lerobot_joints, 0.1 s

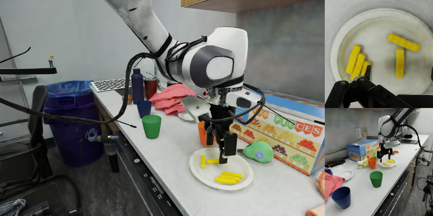R joints -8 18 -6 -117 1 135 20, 577 -143 39, -1 -1 -100, 57 82 -1, 88. Camera 178 -342 357, 63 69 -37, 73 -68 -1
{"j1.pos": -8.0, "j2.pos": 18.4, "j3.pos": -6.1, "j4.pos": -116.6, "j5.pos": 1.4, "j6.pos": 134.6, "j7.pos": 20.1, "grip.pos": 100}

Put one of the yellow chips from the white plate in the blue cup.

{"j1.pos": -8.0, "j2.pos": 19.6, "j3.pos": -6.3, "j4.pos": -114.9, "j5.pos": 2.2, "j6.pos": 134.4, "j7.pos": 18.7, "grip.pos": 100}
